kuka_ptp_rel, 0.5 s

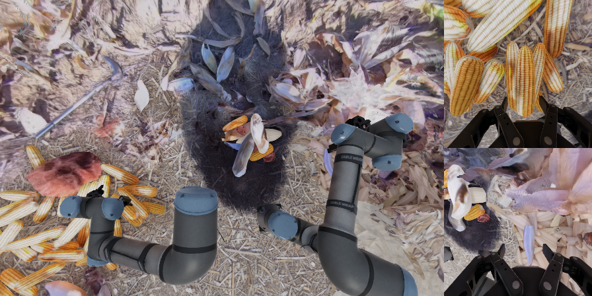R joints -117 -88 -104 -89 93 -28, 317 -504 224, -14 13 -98, 0 -99 -14, 87. L joints -5 -83 -127 -73 100 36, 117 530 103, -19 -20 -96, 73 -68 -1, 75. Camera 214 93 1144, 17 -6 -98, -8 -100 4

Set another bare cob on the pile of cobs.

R: GRIP(87.5)
L: PTP_REL {A1 0.23, A2 2.21, A3 2.79, A4 -4.97, A5 0.05, A6 0.23}
L: GRIP(75.6)
